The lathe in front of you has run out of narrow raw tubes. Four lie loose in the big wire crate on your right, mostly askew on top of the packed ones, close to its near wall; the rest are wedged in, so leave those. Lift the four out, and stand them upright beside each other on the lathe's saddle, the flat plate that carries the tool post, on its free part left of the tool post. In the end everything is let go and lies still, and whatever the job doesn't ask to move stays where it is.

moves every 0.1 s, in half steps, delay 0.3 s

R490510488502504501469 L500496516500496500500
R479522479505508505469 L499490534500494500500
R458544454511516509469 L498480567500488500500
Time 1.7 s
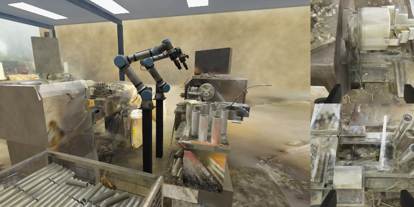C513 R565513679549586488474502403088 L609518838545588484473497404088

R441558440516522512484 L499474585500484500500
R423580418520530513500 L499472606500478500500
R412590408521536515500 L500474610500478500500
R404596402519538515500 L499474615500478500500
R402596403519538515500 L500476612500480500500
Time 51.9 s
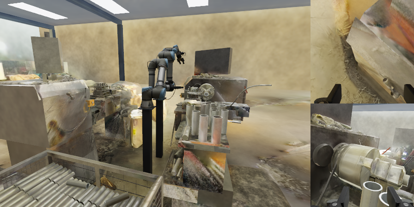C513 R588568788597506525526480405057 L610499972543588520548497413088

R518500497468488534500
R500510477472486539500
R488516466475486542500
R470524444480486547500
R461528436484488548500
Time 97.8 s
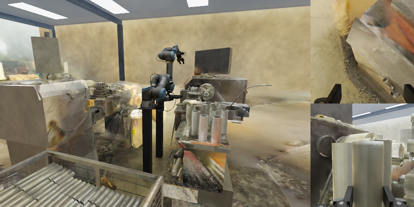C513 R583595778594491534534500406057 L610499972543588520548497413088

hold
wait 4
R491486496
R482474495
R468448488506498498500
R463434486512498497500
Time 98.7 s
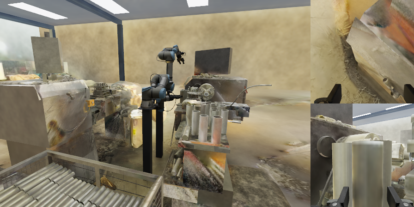C513 R583595778594490534534500406057 L610499972543588520548497413088

R467414486515496496500
R474406491515496496500
R491416496507498496500
R500434500499502498500
R509462502494504500500
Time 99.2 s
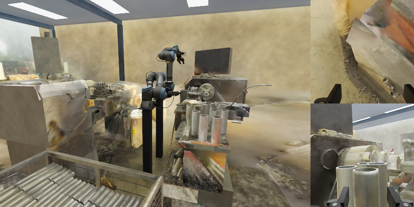C513 R576579775593485535536506407057 L610499972543588520548497413088

R509474502
R506490500
R502494501
hold
hold
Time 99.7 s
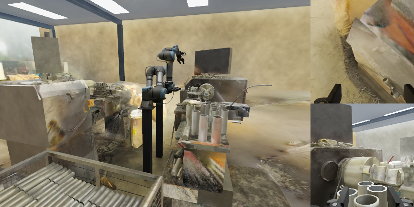C513 R577569776593485534535504406057 L610499972543588520548497413088

hold
hold
hold
hold
hold
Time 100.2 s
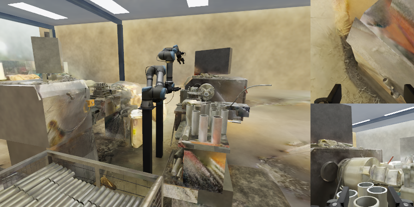C513 R577569776593485534535504406057 L610499972543588520548497413088

hold
hold
hold
hold
hold
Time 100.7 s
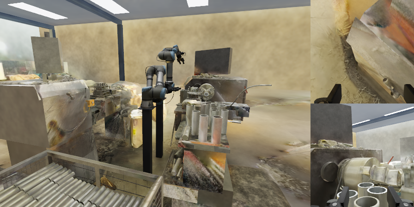C513 R577569776593485534535504406057 L610499972543588520548497413088

done
